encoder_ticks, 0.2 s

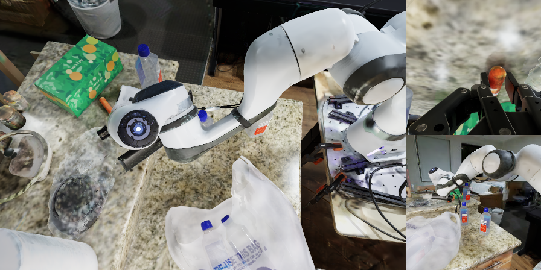R joints 8 52 10 -61 -50 124 87, 848 90 131, 41 -46 -78, 75 66 0, 26. Camera 582 451 808, 2 -44 -90, -100 -7 1
2138,2637,2157,1349,1474,3456,3040,26

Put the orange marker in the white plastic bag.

2139,2637,2157,1350,1474,3454,3040,0
